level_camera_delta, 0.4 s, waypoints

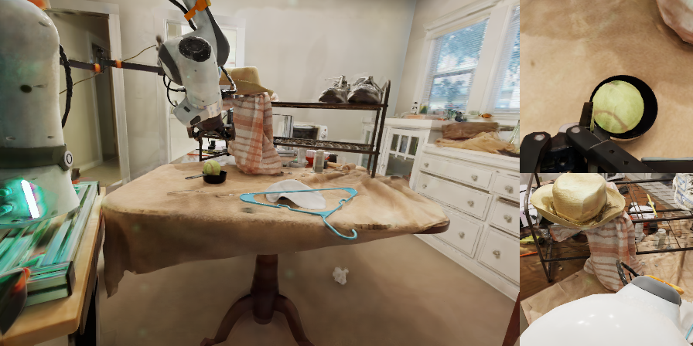R -148 106 805, 0 69 72, 100 -1 1, 80. Camera 256, 1 24 97, 100 -6 0

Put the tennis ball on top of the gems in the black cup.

R494496493498500501499
